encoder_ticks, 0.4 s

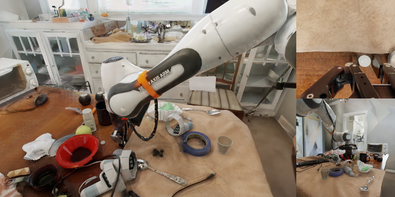R joints 20 57 -10 -72 10 128 -7, 731 170 13, 0 0 -100, -27 96 0, 29. Camera 384 532 507, 45 -73 -51, -85 -52 -1
2272,2694,1937,1233,2157,3503,1968,29

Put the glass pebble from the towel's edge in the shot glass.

2272,2697,1937,1237,2158,3502,1968,0
